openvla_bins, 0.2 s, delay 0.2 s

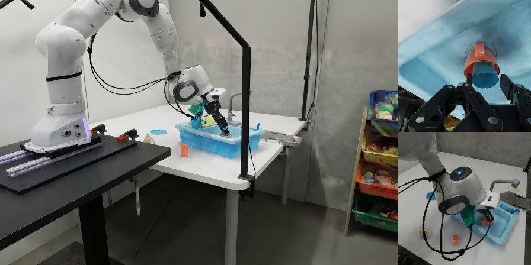R 123 -11 1370, 45 82 36, -26 -27 93, 47. Camera 468, 0 -96 -28

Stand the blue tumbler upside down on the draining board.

128 120 125 129 128 128 0
